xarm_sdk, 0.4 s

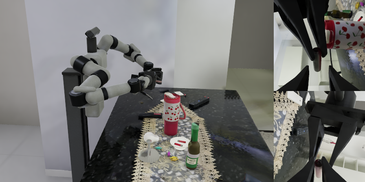R 377 -111 264, 37 88 -31, 11 29 95, 9. L 410 -93 258, 35 -93 -9, -10 6 -99, 26. Camera 438 -1755 800, -9 93 -34, 100 10 0
right.set_servo_cartesian([377.4, -110.6, 263.7, 108.0, 0.4, 157.1])
right.set_gripper_position(88)
left.set_servo_cartesian([409.7, -93.3, 258.3, -95.3, -4.1, -159.1])
left.set_gripper_position(246)

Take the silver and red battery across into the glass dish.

right.set_servo_cartesian([374.2, -121.2, 265.8, 108.2, 0.6, 157.2])
right.set_gripper_position(54)
left.set_servo_cartesian([428.5, -3.1, 230.4, -106.9, -10.4, -144.4])
left.set_gripper_position(250)
